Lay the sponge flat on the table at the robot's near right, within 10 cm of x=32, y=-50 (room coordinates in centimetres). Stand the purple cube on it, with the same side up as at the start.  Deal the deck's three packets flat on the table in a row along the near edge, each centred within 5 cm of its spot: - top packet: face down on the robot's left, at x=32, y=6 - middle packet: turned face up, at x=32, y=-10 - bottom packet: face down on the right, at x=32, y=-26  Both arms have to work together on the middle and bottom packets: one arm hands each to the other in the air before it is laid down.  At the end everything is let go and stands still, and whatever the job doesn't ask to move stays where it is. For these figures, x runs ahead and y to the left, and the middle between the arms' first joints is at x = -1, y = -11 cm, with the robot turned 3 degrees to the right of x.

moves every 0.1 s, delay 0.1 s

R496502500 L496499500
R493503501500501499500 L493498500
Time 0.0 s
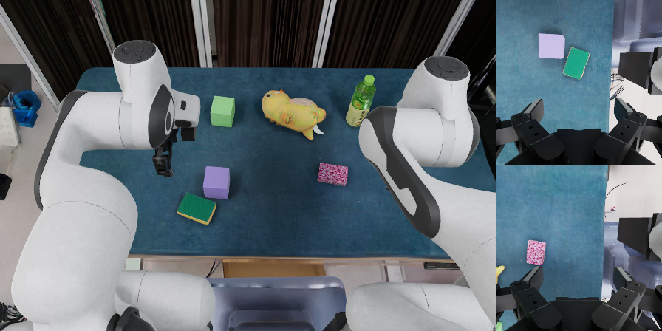C559 R578710375500600499498499400085e575625257 L453709382502600499498499400085e449624264

R484508502500501497500 L483496500
R477511503499502496500 L477494499
R470515503499502496500 L470493499
R469515504499502496500 L468492498
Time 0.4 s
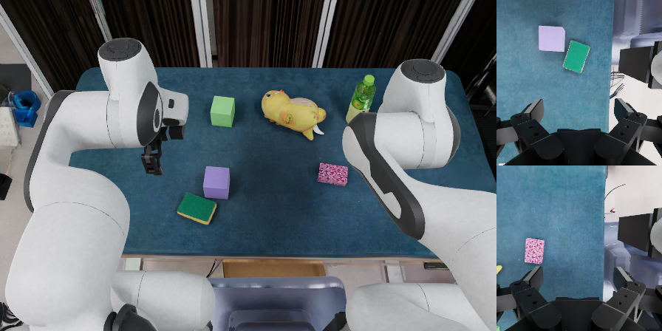C559 R571713375505600498496499400085e574624259 L446707382502600499499499400085e449624264

R468515504500503495500 L466492499
R468515504499503495500 L466492499
R467514505499502495500 L467492499
R467513505499502495500 L467493500
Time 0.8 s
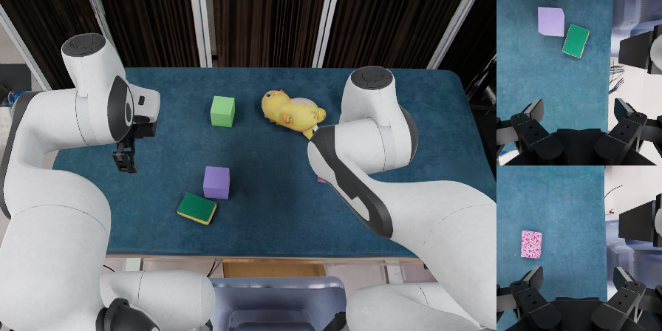C559 R559719376512599497493498400085e572622265 L433704382503600499499499400085e449624264

R467513505499503495500 L466492500
R467513504499503495500 L466492500
R468512505499502495500 L466492500
R468512505499502494500 L467493500
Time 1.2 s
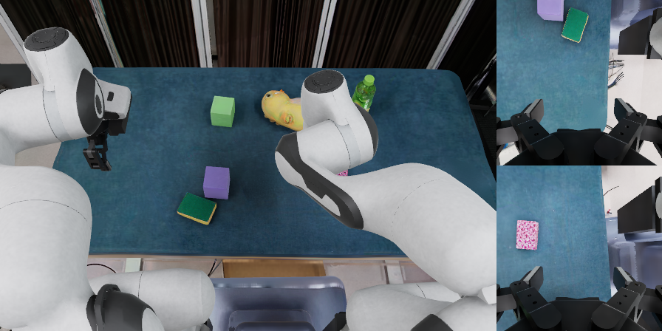C559 R545725377518598495489497401085e569619275 L419701381503600499499499400085e449623266

R467513504499503494500 L466493500
R467513504499503495500 L466492500
R468513505499502495500 L466492499
R469512505499502494500 L467492499
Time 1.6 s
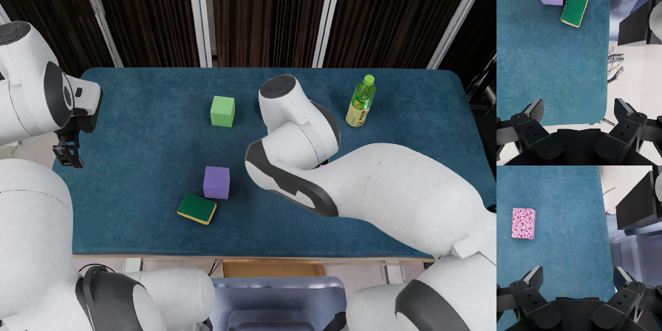C559 R531730379525596493485497401085e566617287 L405698381502600499499499400085e448622270

R469514504499503494500 L467493500
R469514505499503495500 L466492500
R470515505499503495500 L466493500
R469515505499502494500 L466492499
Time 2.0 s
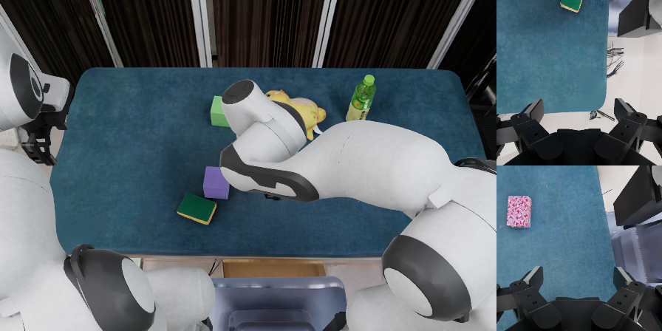C559 R519736380532594491482497402085e563618303 L392695381502600499499499400085e446620275

R468515504499502494500 L470493500
R468515504499503494500 L474494500
R469514505499503494500 L483496500
R469515505499502494500 L488497500
